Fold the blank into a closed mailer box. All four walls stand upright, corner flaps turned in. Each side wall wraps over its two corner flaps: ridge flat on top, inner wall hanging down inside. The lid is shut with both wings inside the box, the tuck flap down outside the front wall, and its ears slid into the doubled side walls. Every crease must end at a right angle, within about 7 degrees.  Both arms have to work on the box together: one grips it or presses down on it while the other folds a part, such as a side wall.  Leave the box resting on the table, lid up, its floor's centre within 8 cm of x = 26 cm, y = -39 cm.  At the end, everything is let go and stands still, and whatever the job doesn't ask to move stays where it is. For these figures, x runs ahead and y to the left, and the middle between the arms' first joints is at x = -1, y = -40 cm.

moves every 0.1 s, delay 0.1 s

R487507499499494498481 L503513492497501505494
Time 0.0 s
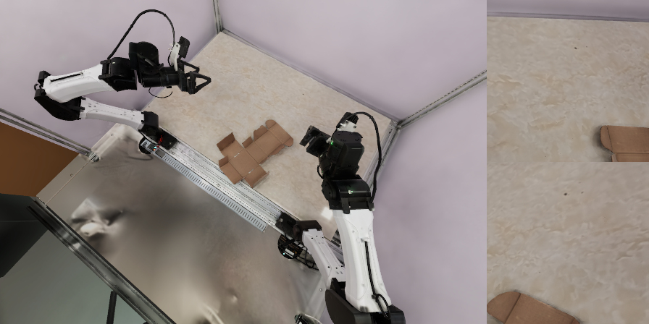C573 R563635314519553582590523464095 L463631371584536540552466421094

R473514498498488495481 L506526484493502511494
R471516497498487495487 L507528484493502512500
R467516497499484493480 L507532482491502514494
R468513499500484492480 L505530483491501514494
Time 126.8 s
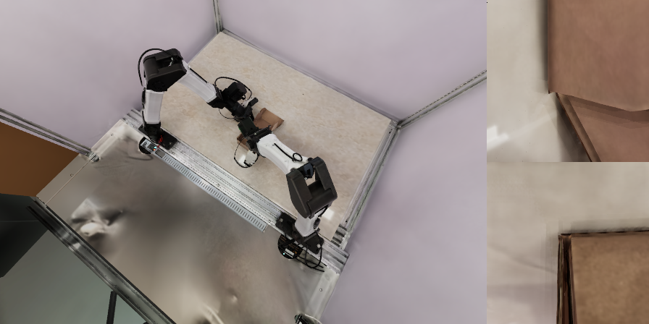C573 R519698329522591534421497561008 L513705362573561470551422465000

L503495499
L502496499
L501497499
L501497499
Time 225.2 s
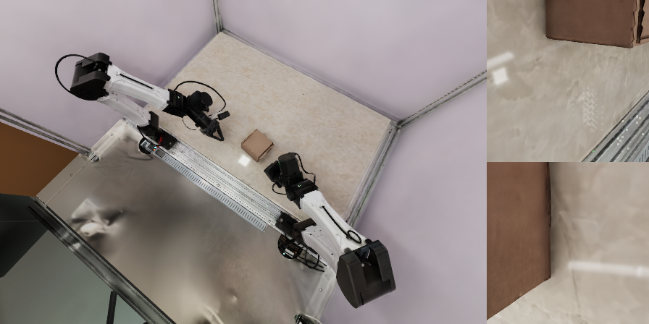C573 R523692300464579549558560445000 L474689333563564456548423458000

R483471508515499513500 L502501509504496500500
R484471507515499513500 L501501506502497500500
R484470510514499513500 L501500503
R485469512514499512500
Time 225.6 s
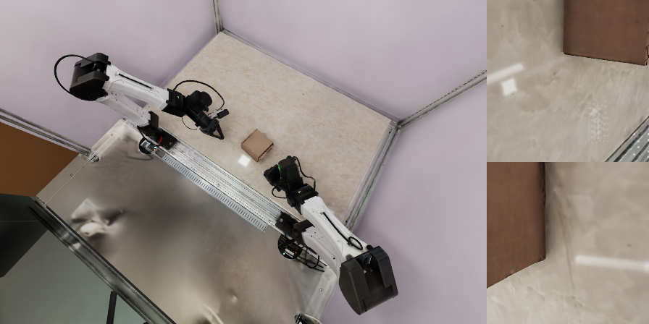C573 R522694297461577551556563447000 L474689335565566461551425457000

R484469512514499512500
R485470511514499512500
R485470511514499512500
R486468514513500511500
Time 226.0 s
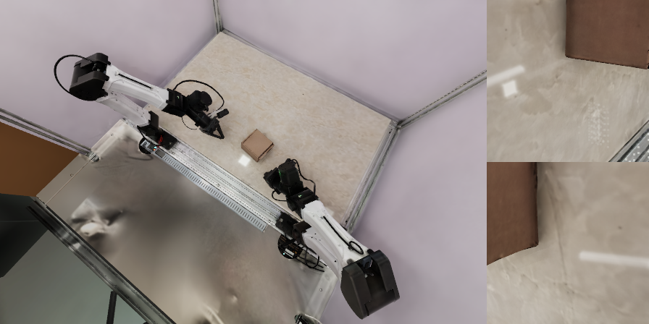C573 R521695294459576551555565448000 L474689335565566462551425457000

R486466517513500511500
R486466519513500510500 L501498499
R487467519513500510500 L501498499
R487467519513500510500 L501498499
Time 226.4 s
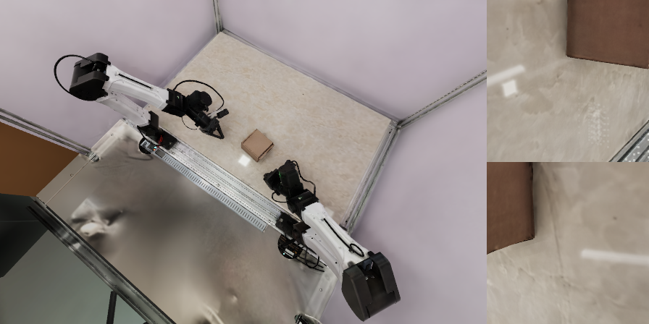C573 R521695293458575551555566448000 L474689335565566462551425457000

R487467519513500510500
R488469518512499509500 L501498499
R490475515510499507500
R493482512507499505500
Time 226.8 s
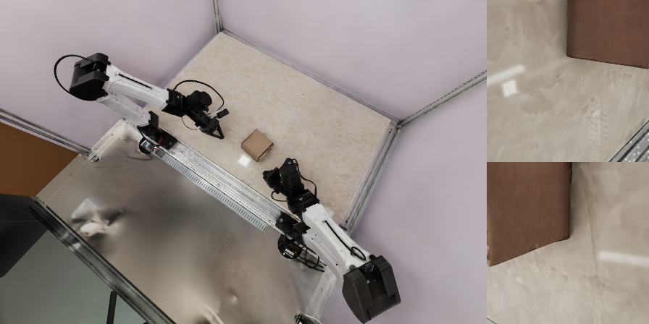C573 R519691296455570556551572452000 L474689335565566462551425457000

R496486509505500503500
R498490507503500501500
R500495504
R501499501
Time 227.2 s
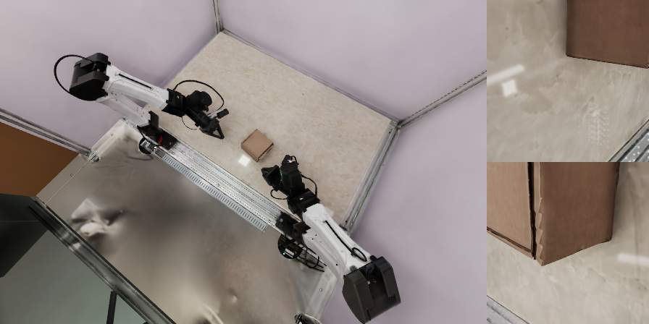C573 R518687298452565559549576456000 L474689335565566462551425457000

R502502499
R502503499
R502503499
R501503498
R501503498
R501503498
R501503498
R501503498
R501502499
hold
